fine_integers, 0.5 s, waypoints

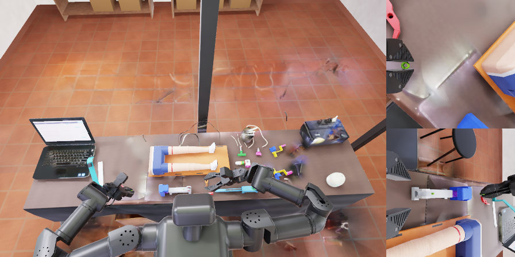R 295 -93 136, 0 76 -65, 100 0 0, 46. L 293 368 43, 25 -24 -94, -70 -71 0, 12. Camera -82 -1 1339, 53 -2 -84, -4 -100 0
29506,-9298,13587,-17045,-17053,-7850,4641,29295,36772,4334,27464,-11203,4941,1165

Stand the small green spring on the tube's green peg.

29515,-9312,13575,-17047,-17055,-7848,4736,35325,19321,10695,22836,-17257,5452,24
